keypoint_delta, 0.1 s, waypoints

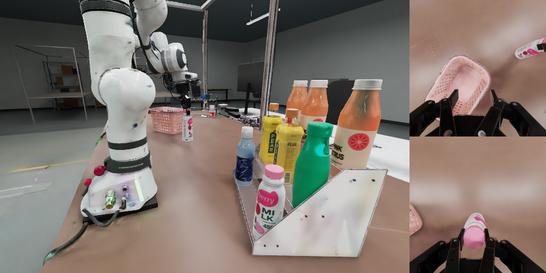R -102 170 1025, 13 99 6, 41 0 -91, 42. L -237 52 1283, 15 99 0, -2 0 -100, 68. Camera 377, 0 29 96, 100 0 0

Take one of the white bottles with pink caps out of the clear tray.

R501526502519499465486499537 L500500500500500505500500496
